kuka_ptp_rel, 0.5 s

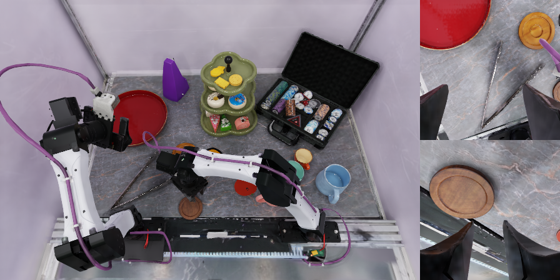R joints 71 124 103 -63 0 27, 114 91 64, 3 9 -100, 71 -71 -4, 35. L joints 20 61 75 -67 26 31, 240 329 271, 66 -24 -71, -34 -94 0, 86. Camera -163 5 954, 49 4 -87, 2 -100 -3

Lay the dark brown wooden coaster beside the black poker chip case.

R: PTP_REL {A1 0.12, A2 1.12, A3 -4.97, A4 6.49, A5 0.30, A6 -0.04}
R: GRIP(33.9)
L: PTP_REL {A1 0.00, A2 0.06, A3 0.00, A4 0.00, A5 0.00, A6 -0.06}
L: GRIP(87.0)
